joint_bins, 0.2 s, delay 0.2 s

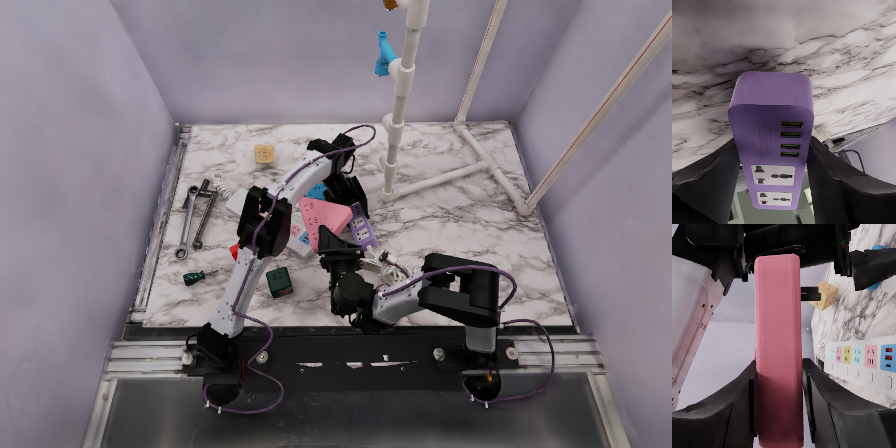R joints 75 110 43 76 75 73, 253 52 172, 100 0 2, 2 -14 -99, 30. L joints -31 144 130 -70 27 -50, 366 -28 52, -15 -42 -90, 32 -88 35, 50. Camera -168 40 952, 50 -1 -87, -1 -100 0

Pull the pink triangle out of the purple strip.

128 128 128 128 128 128 0 128 128 127 129 128 128 22
